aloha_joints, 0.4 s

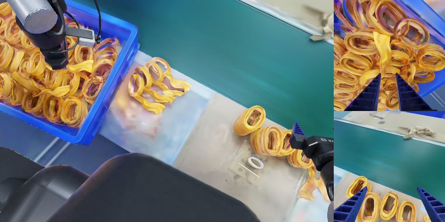R joints 2 -49 -12 -128 -52 61 -86, 432 -311 213, 76 23 -60, 30 -95 1, 103. L joints -49 95 -53 -106 90 78 116, 302 423 174, -5 6 -100, -81 -59 1, 32. Camera 143 -3 870, 22 11 -97, 44 -90 0
[-0.860, 1.663, -0.928, -1.847, 1.577, 1.356, 2.017, 0.31, 0.027, -0.858, -0.211, -2.228, -0.902, 1.066, -1.503, 1.00]

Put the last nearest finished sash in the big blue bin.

[-0.962, 1.557, -0.911, -1.959, 1.525, 1.463, 1.946, 0.31, 0.027, -0.858, -0.211, -2.228, -0.902, 1.066, -1.503, 1.00]
